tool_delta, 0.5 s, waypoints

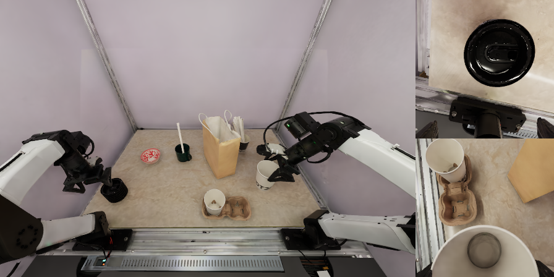R 235 424 323, -53 85 9, 16 -1 99, 87. L -450 504 298, 0 100 -1, 95 1 31, 94. Camera 663, 0 64 77, 100 0 0

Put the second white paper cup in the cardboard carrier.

R506456542523504467498 L500500500500500500501
